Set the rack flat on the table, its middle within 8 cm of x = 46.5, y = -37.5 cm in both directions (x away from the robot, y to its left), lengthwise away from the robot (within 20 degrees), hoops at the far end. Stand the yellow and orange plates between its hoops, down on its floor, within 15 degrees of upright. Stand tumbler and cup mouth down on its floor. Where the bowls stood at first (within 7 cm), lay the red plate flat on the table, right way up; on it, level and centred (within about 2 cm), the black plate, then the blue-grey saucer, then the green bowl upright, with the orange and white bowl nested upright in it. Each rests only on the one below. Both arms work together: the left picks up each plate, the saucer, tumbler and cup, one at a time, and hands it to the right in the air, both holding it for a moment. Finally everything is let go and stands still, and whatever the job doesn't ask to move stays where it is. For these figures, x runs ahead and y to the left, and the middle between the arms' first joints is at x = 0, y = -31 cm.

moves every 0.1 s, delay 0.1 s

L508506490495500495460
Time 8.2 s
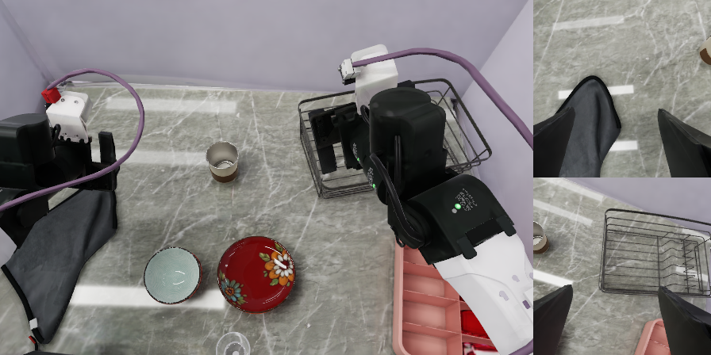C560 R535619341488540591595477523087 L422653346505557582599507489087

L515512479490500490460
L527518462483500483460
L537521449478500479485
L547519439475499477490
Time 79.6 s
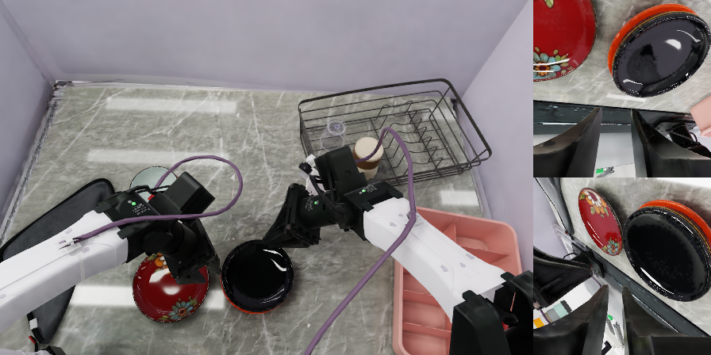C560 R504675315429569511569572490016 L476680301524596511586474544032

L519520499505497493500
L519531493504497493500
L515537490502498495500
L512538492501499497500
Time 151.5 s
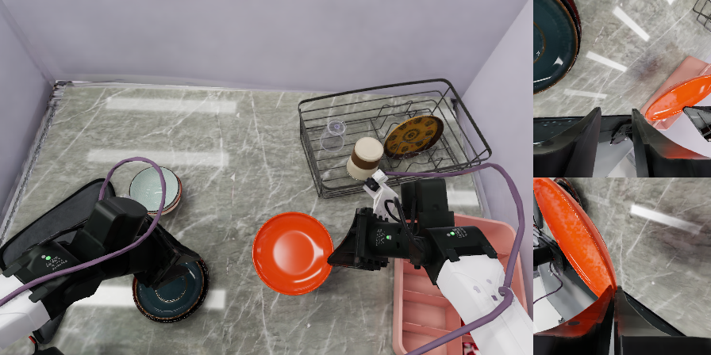C560 R536668310436570532576562519004 L463671308537583542559444558034

R546463546531473480497 L437512540482474521500
R547463546530473478497 L438511539481474520500
R547465547529473476497 L443509535481477518500
R549467548529473475497 L447509530482479515500
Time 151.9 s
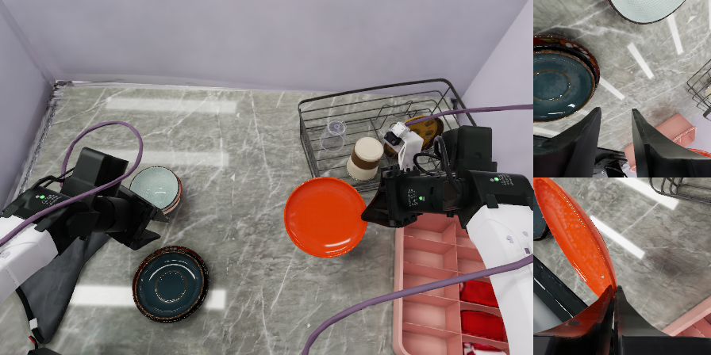C560 R550654326441570540577535553004 L446673325512592537548462579034

R551470548528473473497 L460507522486484511500
R553472549527474472497 L470505516490488508500
R553476549527474470497 L483503505492492506500
R553480549526474469497 L489502498494495505500
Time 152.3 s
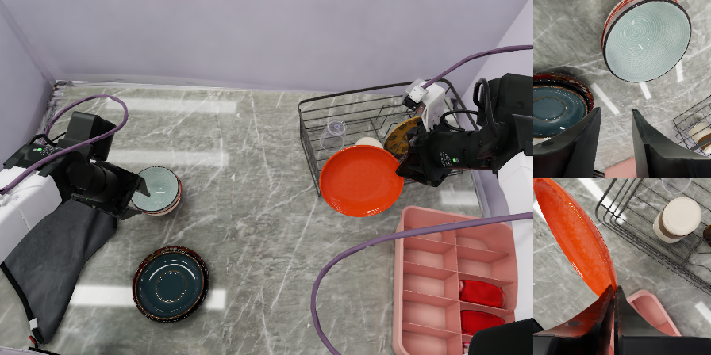C560 R565644343447571547565498576004 L438674335502595531540470587034

R554485548525473467497 L493503493494496504500
R555489550524473466497 L493504492494496504500
R556495550524474465497 L493504492495496504500
R557499549523474464497 L494503493495496504500
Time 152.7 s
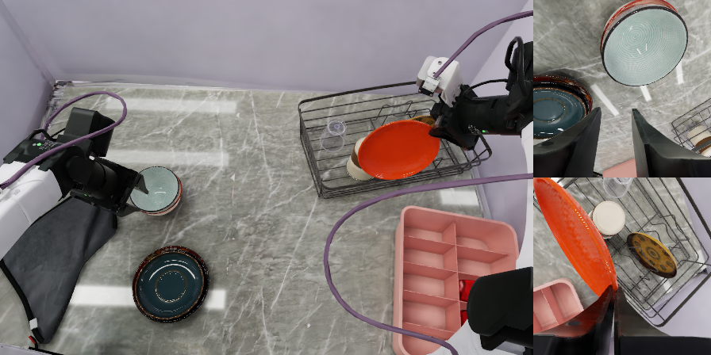C560 R581639359456572554539461584004 L437674335501595530539472587034

R554505544521477466497 L495503494496497503500
R551507542519479468497 L496502495497498502500
R540509530512487477497 L498502497
R532507522508494485497 L500501498
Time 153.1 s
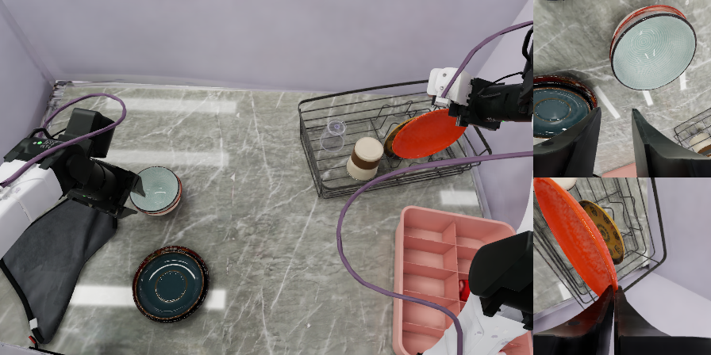C560 R594643370463574556508443581004 L436675333498596527538476589034

R521502514505498491497
R515497508504500494497
R512494506503501495497
R511494506503502495497
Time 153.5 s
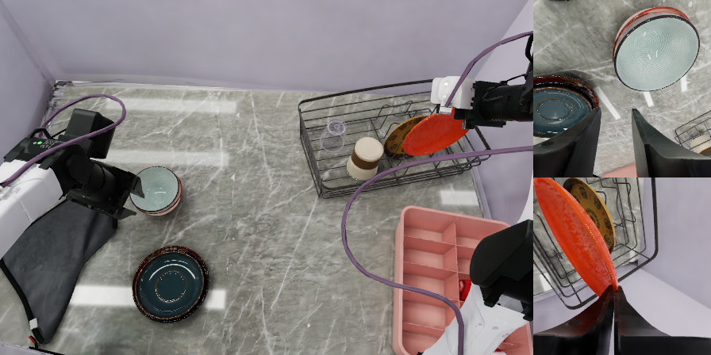C560 R597645372464575556502441580004 L435675333497596527537476590034

R511495505502503496497
R510498504501503497497
R509498504501503497497
R507499503501502498497
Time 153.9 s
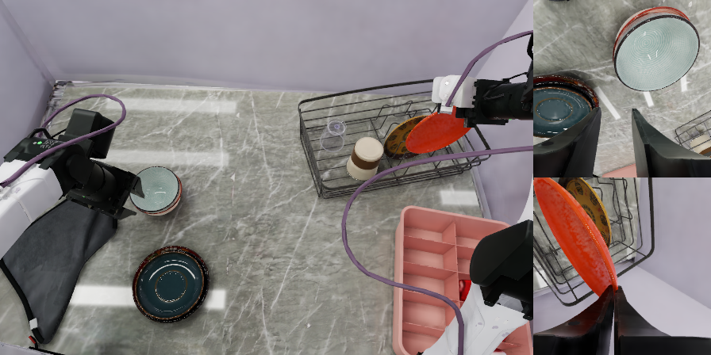C560 R598643373466575557501439579004 L435675333497596527537476590034

R504499502
R502499501
hold
hold
